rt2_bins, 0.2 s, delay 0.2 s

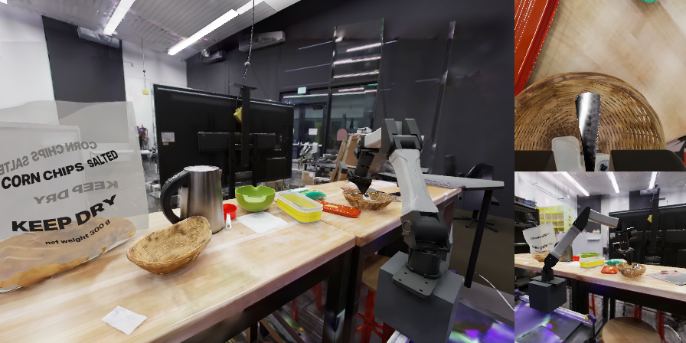R 327 -378 78, 27 -11 -96, 61 -75 26, 7. Camera -103 616 327, 78 -60 -17, -60 -80 3

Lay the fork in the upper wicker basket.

0 128 128 128 128 128 128 172
